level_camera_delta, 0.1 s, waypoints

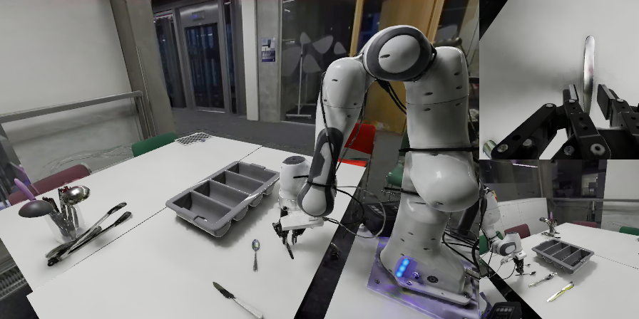R 153 660 671, -1 100 0, -99 -1 -12, 28. Camera 689, -2 42 91, 100 6 0

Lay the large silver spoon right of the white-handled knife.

R495512502500499499499
